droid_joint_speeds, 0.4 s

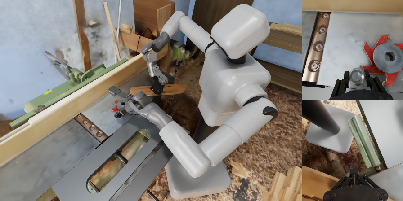R joints 117 64 -130 -115 36 14 63, 290 -173 46, -18 37 -91, 93 37 -4, 0. L joints -71 24 74 -88 -99 51 35, 546 -40 70, 51 -43 -74, -64 -77 1, 35. Camera 441 543 758, -9 -69 -72, -99 14 0

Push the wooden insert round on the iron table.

[-0.05, 0.28, -0.02, -0.20, -0.19, -0.28, 0.08, 1.00, 0.00, -0.18, -0.01, -0.04, -0.20, -0.03, 0.32, 1.00]
